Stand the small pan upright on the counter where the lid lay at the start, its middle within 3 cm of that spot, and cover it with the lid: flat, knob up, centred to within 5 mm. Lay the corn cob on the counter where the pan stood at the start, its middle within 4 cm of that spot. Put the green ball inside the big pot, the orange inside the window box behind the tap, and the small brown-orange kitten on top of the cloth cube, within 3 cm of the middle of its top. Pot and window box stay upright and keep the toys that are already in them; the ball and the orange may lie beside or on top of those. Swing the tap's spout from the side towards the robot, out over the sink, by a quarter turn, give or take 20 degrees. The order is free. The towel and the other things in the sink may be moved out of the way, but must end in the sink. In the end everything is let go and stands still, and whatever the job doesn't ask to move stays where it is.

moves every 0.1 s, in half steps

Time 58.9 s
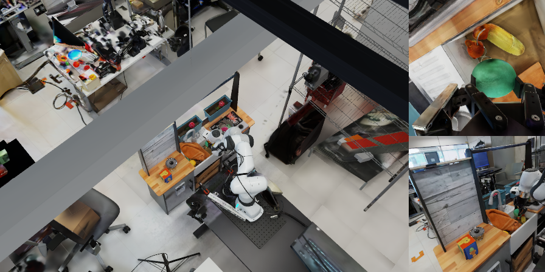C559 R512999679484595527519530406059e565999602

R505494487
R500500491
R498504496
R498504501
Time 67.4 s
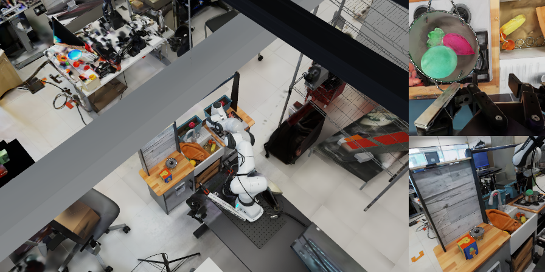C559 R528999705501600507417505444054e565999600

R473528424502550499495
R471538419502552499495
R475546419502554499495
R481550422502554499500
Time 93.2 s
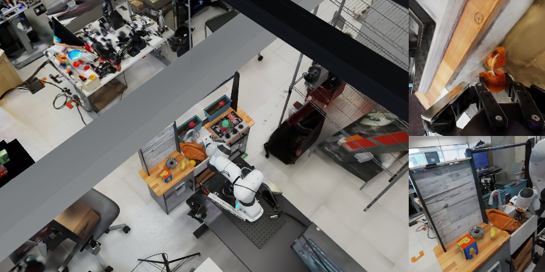C559 R517999693502580559482559421035e531999584

R500434478
R505418469
R505408462
R506404454497506499490
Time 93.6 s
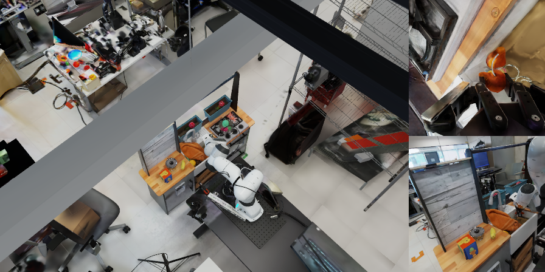C559 R515999692500579561484560422035e527999582

R510426457496506497490
R514448460496506497490
R516468465496506497490
R514480471
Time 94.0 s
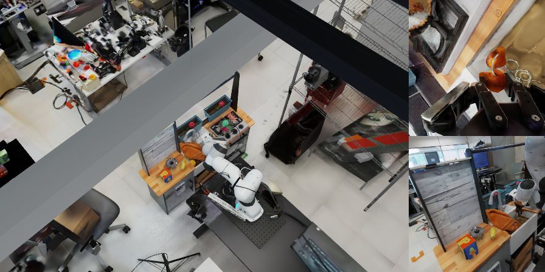C559 R515999690502580561483560422035e523999580

R514484475
R510484479
R509484482
R511488486
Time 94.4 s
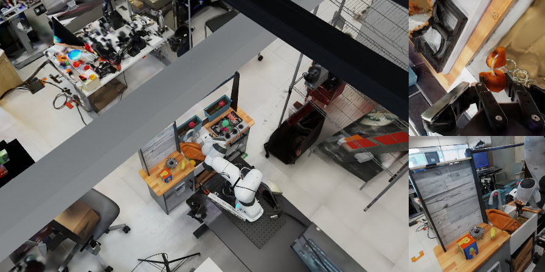C559 R516999688502580560483560422035e522999579

R510496488
R510500493
R505504497
R503504501
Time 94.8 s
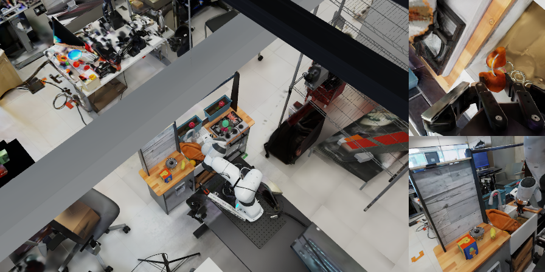C559 R517999687504580560482559421035e521999578

R500504504
R498502505
R498502505
R496502504
R496502504
R496502504
R496502504
R496502504
R497504504
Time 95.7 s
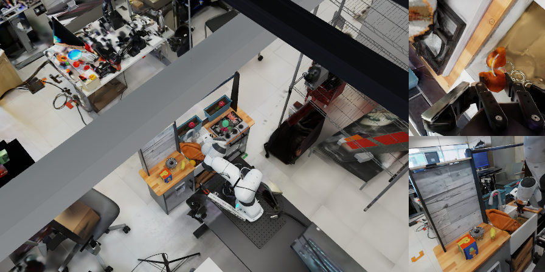C559 R517999687503580560482559421034e521999578

R499504503
R501504502
R501504502
R501506502
R501506502
R500504500
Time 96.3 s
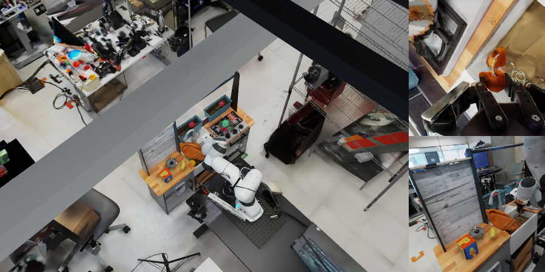C559 R517999687503580560482559421034e521999578

hold
hold
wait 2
R482478478487504511490
R465458453474508520490
